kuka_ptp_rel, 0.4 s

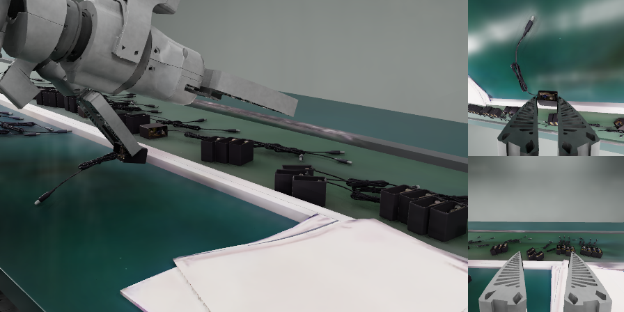R joints -128 3 8 -164 5 -17 6, 342 -248 184, 93 3 -36, 3 -100 0, 119. L joints -34 63 136 -158 82 14 -70, 336 58 68, 52 -25 -82, 20 97 -17, 51. Camera -120 -776 303, 61 74 -26, 77 -64 0

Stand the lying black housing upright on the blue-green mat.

L: PTP_REL {A1 -7.63, A2 -8.88, A3 -15.77, A4 5.47, A5 -40.70, A6 -2.00, A7 3.50}
L: GRIP(36.1)
